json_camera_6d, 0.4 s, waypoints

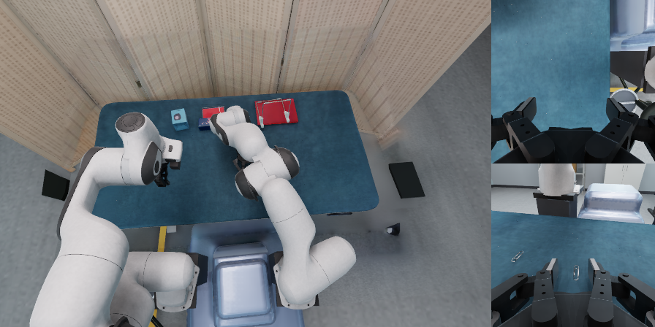R 21 50 1198, 25 97 1, -96 24 -13, 38. L -281 29 893, -1 40 92, -1 92 -40, 85. Camera 1149, 2 -39 -92
{"right": {"position": [0.021, 0.050, 1.198], "rotation": [0.128, -0.027, -0.991, -0.961, 0.244, -0.131], "gripper": 0.038}, "left": {"position": [-0.281, 0.029, 0.893], "rotation": [1.000, 0.015, 0.001, -0.013, 0.917, -0.399], "gripper": 0.085}}

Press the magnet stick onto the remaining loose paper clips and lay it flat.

{"right": {"position": [0.063, 0.024, 1.166], "rotation": [0.483, 0.237, -0.843, -0.856, 0.328, -0.399], "gripper": 0.038}, "left": {"position": [-0.281, 0.029, 0.893], "rotation": [1.000, 0.015, 0.001, -0.013, 0.917, -0.399], "gripper": 0.085}}
